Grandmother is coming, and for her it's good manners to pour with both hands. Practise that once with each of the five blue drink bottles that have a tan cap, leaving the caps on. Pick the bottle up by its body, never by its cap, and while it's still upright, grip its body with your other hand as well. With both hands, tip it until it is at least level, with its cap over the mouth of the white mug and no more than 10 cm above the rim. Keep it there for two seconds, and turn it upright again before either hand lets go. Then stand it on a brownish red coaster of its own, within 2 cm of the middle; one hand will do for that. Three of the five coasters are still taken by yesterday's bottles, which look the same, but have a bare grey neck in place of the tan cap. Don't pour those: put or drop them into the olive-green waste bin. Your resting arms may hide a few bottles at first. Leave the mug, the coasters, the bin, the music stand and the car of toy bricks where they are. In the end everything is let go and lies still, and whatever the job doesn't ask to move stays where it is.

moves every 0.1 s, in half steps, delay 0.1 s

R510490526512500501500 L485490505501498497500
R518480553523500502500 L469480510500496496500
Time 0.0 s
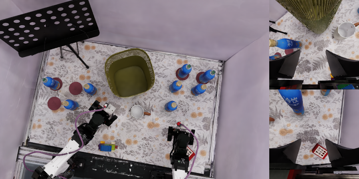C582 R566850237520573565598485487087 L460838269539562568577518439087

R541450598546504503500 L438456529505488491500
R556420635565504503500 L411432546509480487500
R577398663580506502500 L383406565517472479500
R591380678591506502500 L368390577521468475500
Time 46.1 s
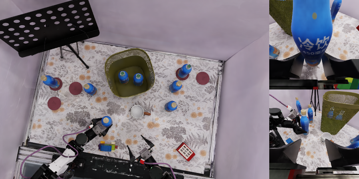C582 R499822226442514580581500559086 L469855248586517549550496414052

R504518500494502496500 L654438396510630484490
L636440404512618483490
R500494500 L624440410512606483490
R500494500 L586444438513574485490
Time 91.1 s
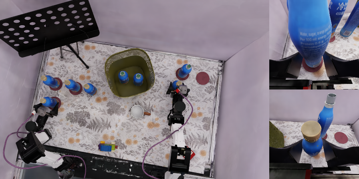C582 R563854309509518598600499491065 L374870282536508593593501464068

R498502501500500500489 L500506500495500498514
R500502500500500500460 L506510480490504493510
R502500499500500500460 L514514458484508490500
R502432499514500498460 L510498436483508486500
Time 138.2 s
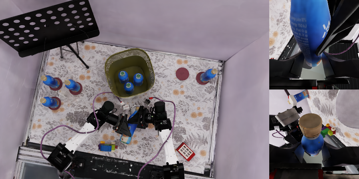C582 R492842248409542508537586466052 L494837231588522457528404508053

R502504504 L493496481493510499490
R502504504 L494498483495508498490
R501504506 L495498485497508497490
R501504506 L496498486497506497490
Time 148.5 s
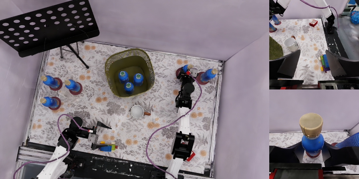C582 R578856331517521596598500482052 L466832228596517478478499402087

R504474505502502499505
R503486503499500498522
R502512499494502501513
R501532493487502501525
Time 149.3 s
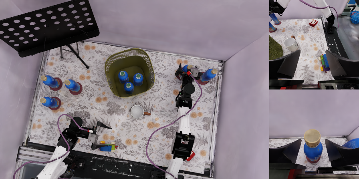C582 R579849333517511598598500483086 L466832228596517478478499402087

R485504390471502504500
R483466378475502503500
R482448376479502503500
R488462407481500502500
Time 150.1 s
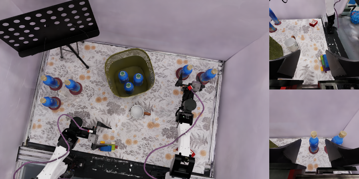C582 R575824314517503598598500483086 L466832228596517478478499402087

R502598475463502506500
R501596478463502506500
R502592477465502505500
R502586479467502504500
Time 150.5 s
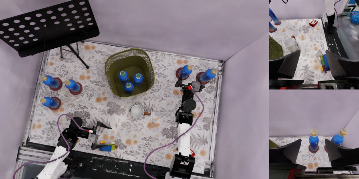C582 R575828313517507598598500483086 L466832228596517478478499402087

R501570482471500504500
R500550487478500504500
R502536490484500503500
R503524492489500501500
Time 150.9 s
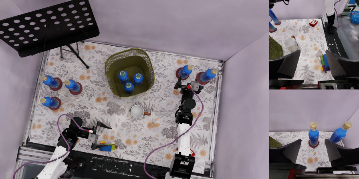C582 R575834311517516597598500483086 L466832228596517478478499402087

R503514497494500501500
R502506499
hold
hold
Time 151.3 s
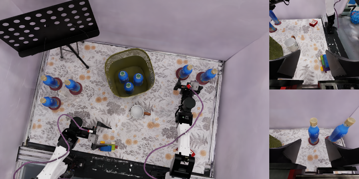C582 R574837310517520596598500482086 L466832228596517478478499402087

R501494502
R501494502
R501494502
R499494503
R498494501
R498494501
R501496502
R501496502
R499496503
R498494501
R499494503
R501496502
R501496502
R501496502
hold
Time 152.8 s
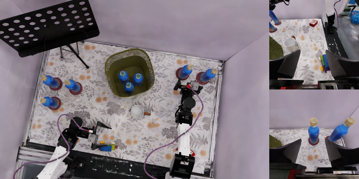C582 R574837310517520597598500483086 L466832228596517478478500402087

hold
hold
hold
hold
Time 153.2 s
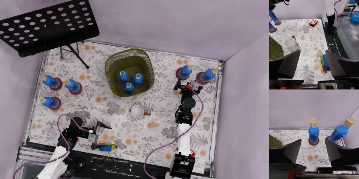C582 R574837311517520597598500483086 L466832228596517478478500402087

hold
hold
hold
hold
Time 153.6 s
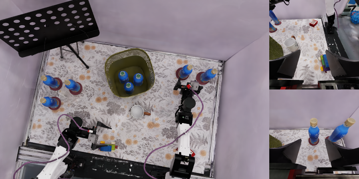C582 R574837311517520597599500483086 L466832228596517478478500402087

done
